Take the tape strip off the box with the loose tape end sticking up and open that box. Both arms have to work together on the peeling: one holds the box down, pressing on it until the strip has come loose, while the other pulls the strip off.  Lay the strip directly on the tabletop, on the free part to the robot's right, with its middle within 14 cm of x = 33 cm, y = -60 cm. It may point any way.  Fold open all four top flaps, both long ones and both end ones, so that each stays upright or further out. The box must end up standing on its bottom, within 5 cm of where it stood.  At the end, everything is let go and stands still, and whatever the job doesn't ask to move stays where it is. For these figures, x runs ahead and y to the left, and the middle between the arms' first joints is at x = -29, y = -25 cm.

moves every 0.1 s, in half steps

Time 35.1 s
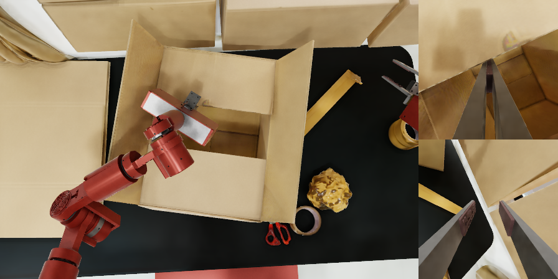C579 R614745345454553571539440570039e632744239 L488748321518591538585505447000e426709256

L501470507503500497500e513496500
L499472508e511500498
L501474507503498497500
L502476506
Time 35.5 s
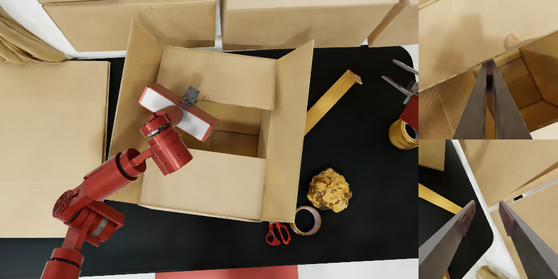C579 R614745345454553571539440570039e632744239 L488742323520589540585505448000e427707256

L501478510503498497500
L500474513506498498500
L499474514507498496500
L499474514507498496500
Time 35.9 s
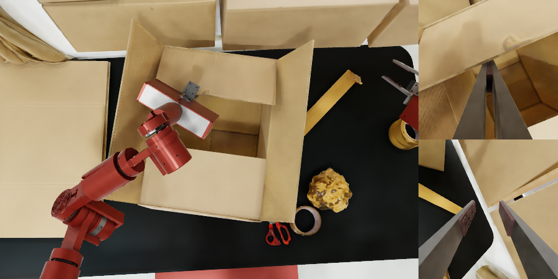C579 R614745345454553571539440570039e632744239 L488737325521587544586505449000e427705256

L500474513507496496500
L502474514506496495500
L500474516506498495500
L500478513507498496500
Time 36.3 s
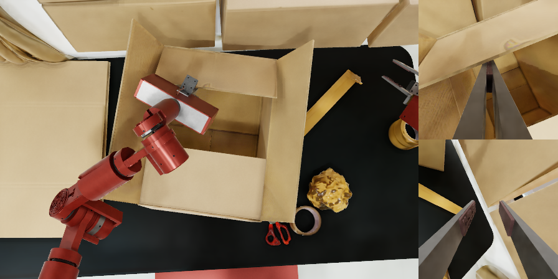C579 R614745345454553571539440570039e632744239 L489731328523584549587504451000e427704257

L499480514506498498500
L500478518506498495500
L501478520507498496500
L500480518507496496500
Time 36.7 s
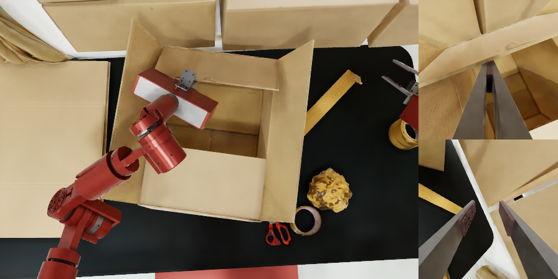C579 R614745345454553571539440570039e632744239 L489727331524581553588504453000e426703257

L501478520506496495500
L500478521507498496500
L500476521507498496500
L500482516505498496500e509504498
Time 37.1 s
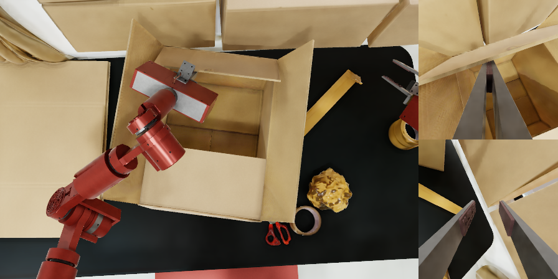C579 R614745345454553571539440570039e632744239 L489722336526578558589504455000e426702257

L502484517507498496500e509508498
L503486521509498495500
L500486524509496495500
L501484526508496493500
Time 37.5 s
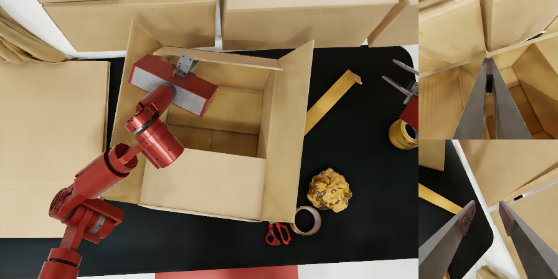C579 R614745345454553571539440570039e632744239 L489719340527573563590503457000e427702257

L502484524509498495500
L500484524509496495500
L500484524509496495500
L501488526509498495500
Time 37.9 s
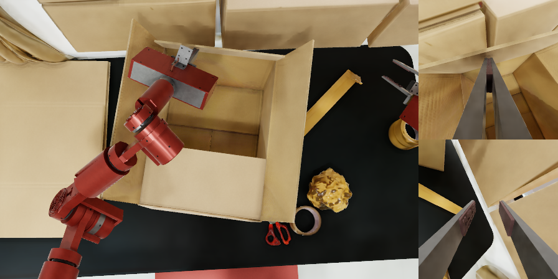C579 R614745345454553571539440570039e632744239 L490715345529568568591503459000e427703257

L502492527508498493500
L501494528508496493500
L501494528509496495500
L502494527510498494500
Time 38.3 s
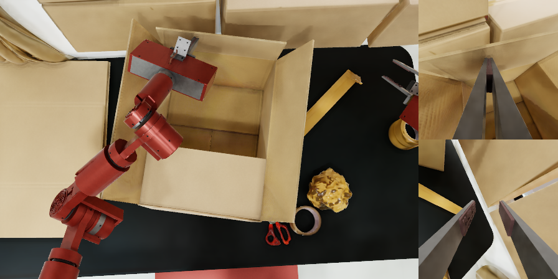C579 R614745345454553571539440570039e632744239 L490714351530562573592501461000e427704257

L502494527510498494500
L500494524507496496500
L500498524507496496500
L501502528509498495500
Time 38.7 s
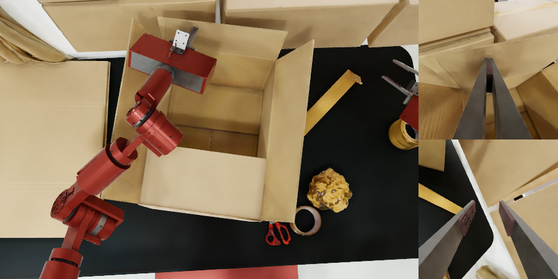C579 R614745345454553571539440570039e632744239 L489713357530556577593500464000e427706256

L502504527509498495500
L502504527508498493500
L501504528508498493500
L501502528509496495500
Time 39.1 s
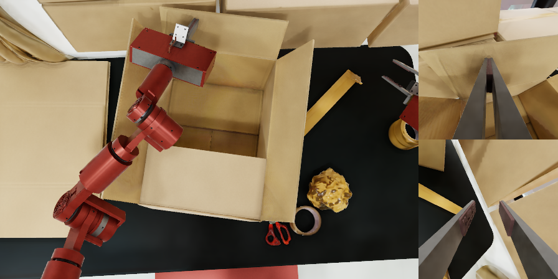C579 R614745345454553571539440570039e632744239 L490714363531550581594498465000e427708256

L501502526509496495500
L500492506
L500482487
L498478483e484490503
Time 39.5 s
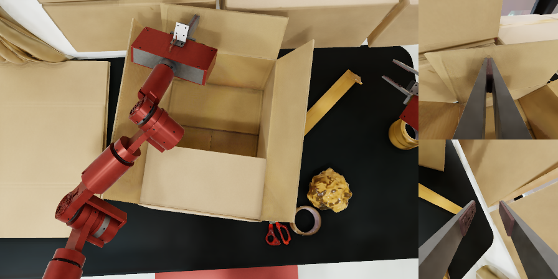C579 R614745345454553571539440570039e632744239 L490712363531547583594497466000e427709255

L497478484e484488503
L496478483
L497478481
L496480483
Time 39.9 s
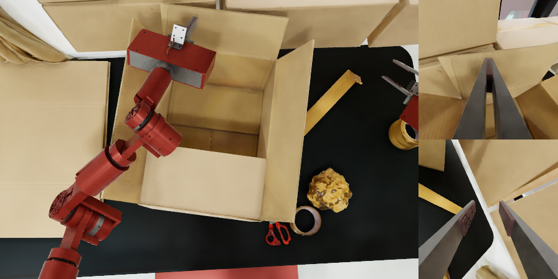C579 R614745345454553571539440570039e632744239 L489707360531547583594497466000e425708256

L497480484
L499488490
L500496497
hold
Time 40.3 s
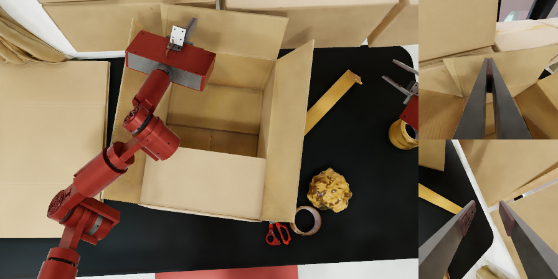C579 R614745345454553571539440570039e632744239 L489705358531547583594497466000e425707256

hold
L500504500498502501500e500500500
L497514497497504505500e497500500
L495528491494506511500e497500500
L494542487490510516500e496500501
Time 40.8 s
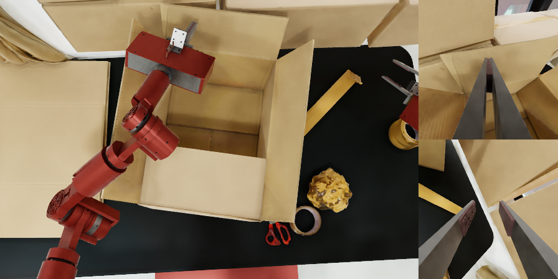C579 R614745345454553571539440570039e632744239 L489709357532551580593502462000e424707256

L494554481487514522500e496500501
L493564474485518526500e494500500
L493570467484524527500e492500499
L489574459481528527500e490500501
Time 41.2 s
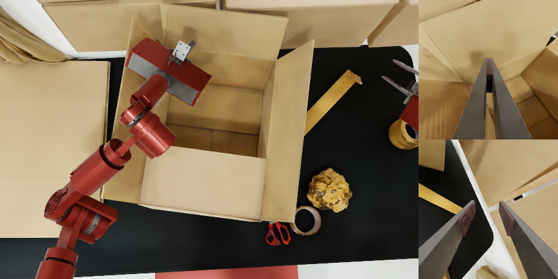C579 R614745345454553571539440570039e632744239 L487723350532566568584514447000e423707256

L490576451479532528500e492500499
L491576444479536528500e493500501
L493572437478540527500e493498501
L493568430478544524500e493498501
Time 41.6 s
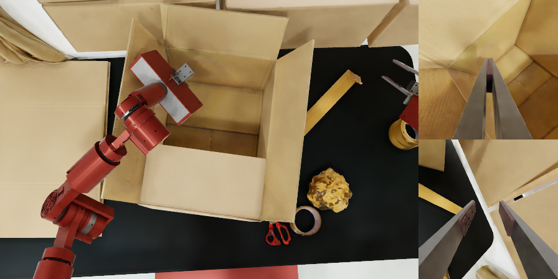C579 R614745345454553571539440570039e632744239 L486739338533582548561520423000e421707256

L493564424479546521500e492500499
L492556423479548518500e492498499
L493548421480550514500e493498501
L495538420481550508500e492498499
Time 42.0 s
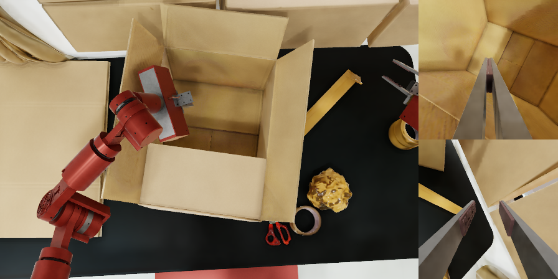C579 R614745345454553571539440570039e632744239 L484750321535591522526513404000e419707256

L495532423481548506500e493498501
L493524427484546503500e494498500
L495516433486542502500e494500500
L496512440489538499500e496498501
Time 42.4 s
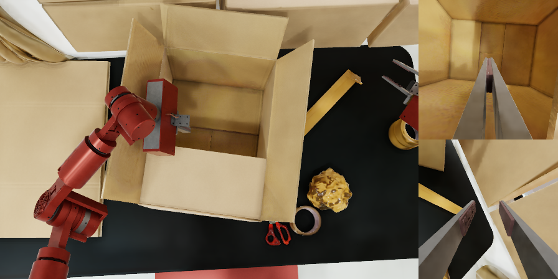C579 R614745345454553571539440570039e632744239 L483755306537593499493502400000e418707256

L497508447490534498500e494500500
L496504459492526497500e496500501
L498500470495518497500e497500500
L497500484496510498500e498500501
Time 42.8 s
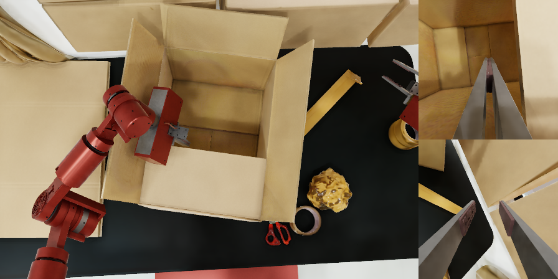C579 R614745345454553571539440570039e632744239 L482755298538592488475498403000e417707256

L499502496e500498500
L502500499
hold
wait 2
L499490496
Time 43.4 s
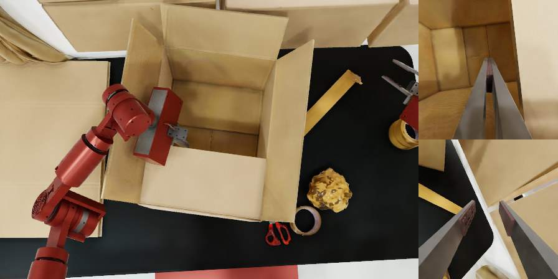C579 R614745345454553571539440570039e632744239 L482755298538592487475497403000e417706256

L497478490
L497474487500502497500
L498474489
L497474490e504508499
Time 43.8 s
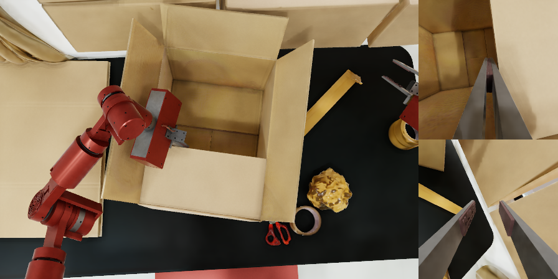C579 R614745345454553571539440570039e632744239 L481750296539591487474497403000e415706256

L498474489e509510498
L499484490
L498482491500500497500
L496476493
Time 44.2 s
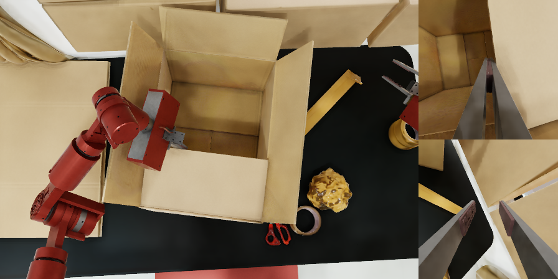C579 R614745345454553571539440570039e632744239 L481745294540591487474498403000e416706256

L496474493499500496500
L496472493e507502499
L497474490497500497500e510502499
L499474490499502496500
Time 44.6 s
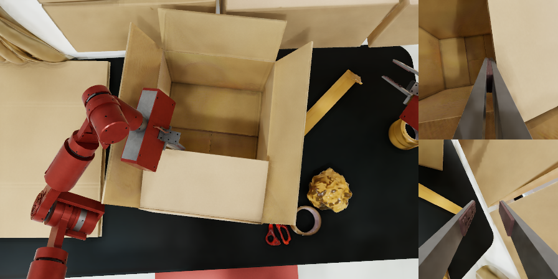C579 R614745345454553571539440570039e632744239 L480740292542590486474497403000e416706256

L497472490499502496500
L498482494
L496484493499500498500
L495478488499500496500
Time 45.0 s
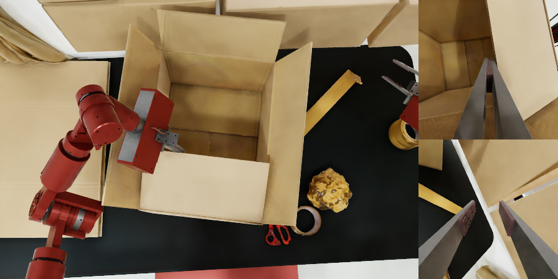C579 R614745345454553571539440570039e632744239 L480735290544589485474497404000e415705256

L495476485e506508498
L494476487499500496500e510508499
L497476487498500494500
L495476485
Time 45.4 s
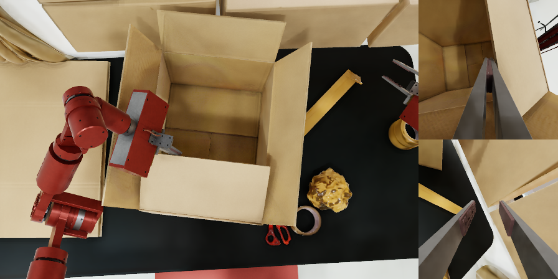C579 R614745345454553571539440570039e632744239 L479730288547587485474497404000e415706256

L495476485499502496500
L498484491
L495486488499500496500
L494482484
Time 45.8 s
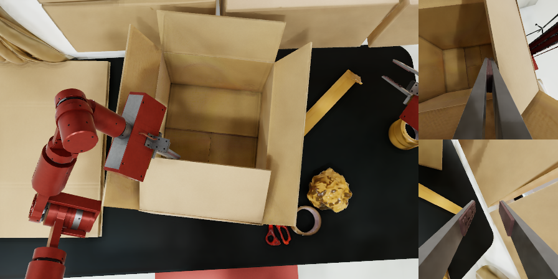C579 R614745345454553571539440570039e632744239 L478726285550585484473497404000e415706256

L494482481499500496500e506508498
L493480480498502494500e509510498
L493480480
L494480481499500496500
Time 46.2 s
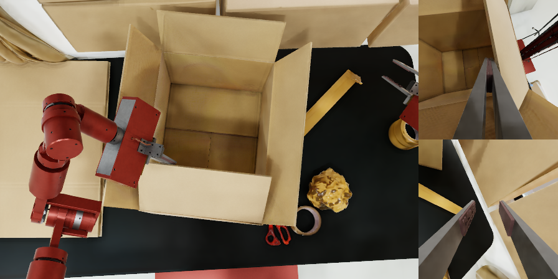C579 R614745345454553571539440570039e632744239 L477722281552583482472497404000e415707256

L494482481498500494500
L497488487
L495492485500500497500
L495490478499500496500
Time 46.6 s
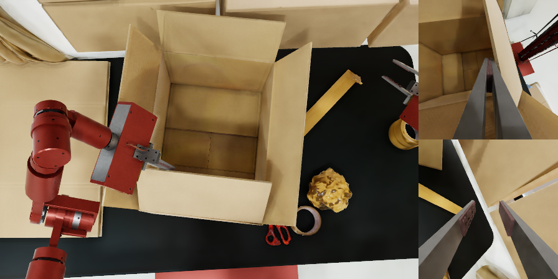C579 R614745345454553571539440570039e632744239 L476719277555582482472497404000e414708256

L493488474498502494500
L493488474
L493488477499500496500
L493488477498500494500
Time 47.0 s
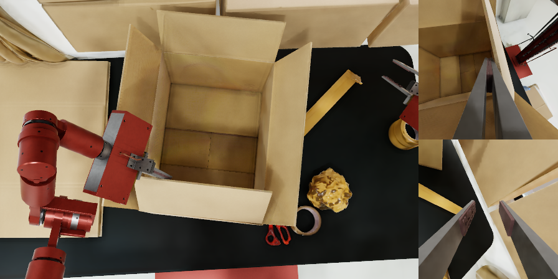C579 R614745345454553571539440570039e632744239 L475716272558579480471497404000e413710255

L492488475498502494500
L495494485e506508498
L496496483500500497500e505512496
L495494475499500496500
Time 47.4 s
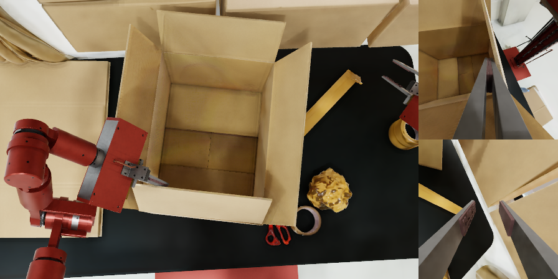C579 R614745345454553571539440570039e632744239 L473715268560577479471497404000e412712254

L493494474498500494500
L492496475498500494500
L492496472498502494500
L492496472498502494500
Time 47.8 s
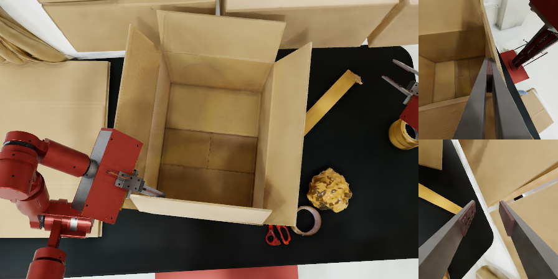C579 R614745345454553571539440570039e632744239 L472713262563574477470496405000e411715253

L492494472499500493500
L494496484
L494500484499500496500
L493502477499502496500
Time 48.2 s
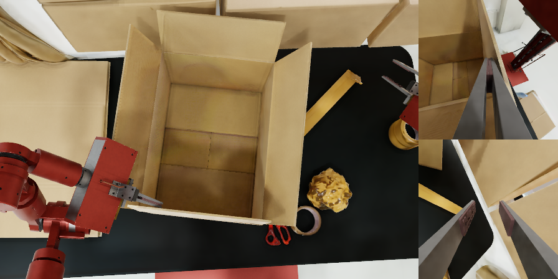C579 R614745345454553571539440570039e632744239 L470713258566572477470497405000e409718252

L492504472498502494500e478518490
L492504472498500494500e477520488
L492504472498500494500
L492502472498502494500
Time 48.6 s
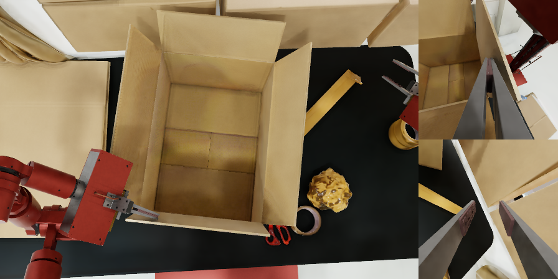C579 R614745345454553571539440570039e632744239 L469713252569568475469497405000e406722250

L491502474498500494500
L494502484
L499490498
L502478509
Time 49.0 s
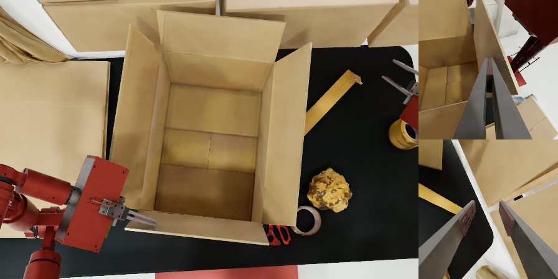C579 R614745345454553571539440570039e632744239 L468712250570567475469497405000e405723249

L502474511
L502474511
L502474511
L502474511
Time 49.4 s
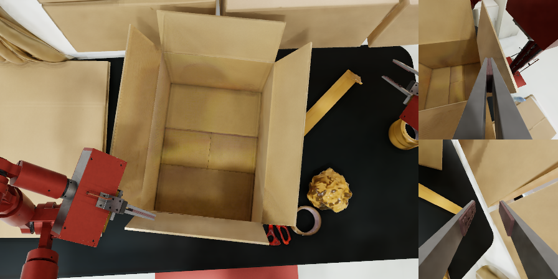C579 R614745345454553571539440570039e632744239 L468707252570567475470497405000e405718251

L502474511
L502474511
L500486506
hold
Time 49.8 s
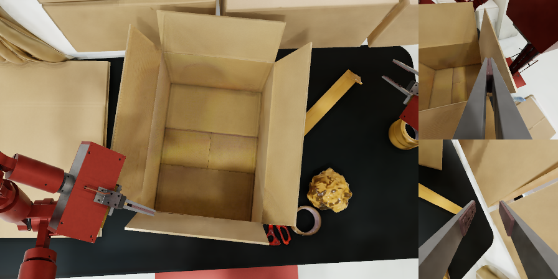C579 R614745345454553571539440570039e632744239 L468703254571567475470497405000e405713253

hold
hold
L494490502500502500540
L488480505500500500540
L485476505500500500540
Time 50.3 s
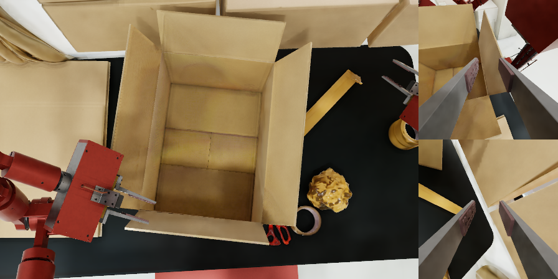C579 R614745345454553571539440570039e632744239 L467700254570567475469497405040e404711253

L485476505500500500540
L485476505500500500540
L484476506500500500528
L484476506502500499511
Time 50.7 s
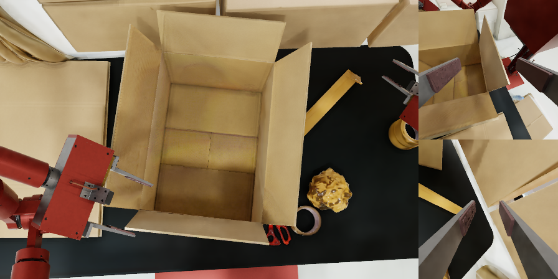C579 R614745345454553571539440570039e632744239 L464695256570566475469497405092e403706254

L485476505
L491486502
L498496501
hold
